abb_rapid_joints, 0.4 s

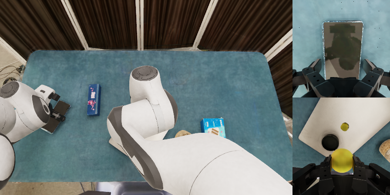R joints 41 3 -10 -135 9 125 -31, 369 -3 156, -26 -2 -97, 17 -98 -3, 38. L joints 7 23 14 -140 -19 161 14, 435 447 13, 0 -1 -100, -36 -93 0, 85. Camera 228 -14 878, 36 2 -93, 7 -100 1
T_ROB_R: MoveAbsJ [41.0,3.4,-10.0,-135.2,9.1,124.7,-30.5], vmax, fine, tool0;
T_ROB_R: g_MoveTo 37.5;
T_ROB_L: MoveAbsJ [6.8,22.8,14.5,-140.0,-18.5,161.3,13.8], vmax, fine, tool0;
T_ROB_L: g_MoveTo 84.7;

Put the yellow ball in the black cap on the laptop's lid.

T_ROB_R: MoveAbsJ [43.3,13.6,-6.5,-134.2,14.1,131.2,-25.4], vmax, fine, tool0;
T_ROB_R: g_MoveTo 0.4;
T_ROB_L: g_MoveTo 84.8;
